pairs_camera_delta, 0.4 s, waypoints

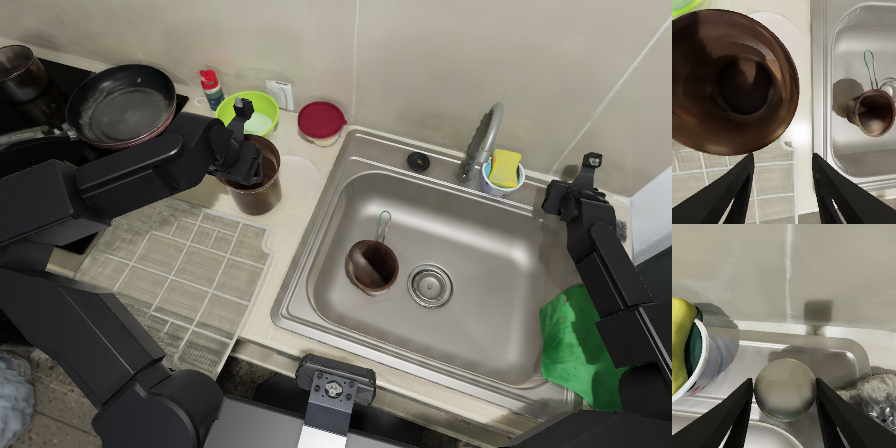R 507 -74 911, 19 -35 92, 97 22 -11, 48. L -169 -97 777, 23 24 94, 92 26 -29, 45. Base. Camera 860, 0 -47 -88

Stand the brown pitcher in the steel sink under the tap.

R: rotation rx=-0.1 ry=+0.0 rz=+0.0 grip=-6 | L: position x=-114 y=-60 z=+59 rotation rx=+7.5 ry=+9.0 rz=-5.8 grip=-1 | base forward=+0 left=+0 turn_left=-0.1
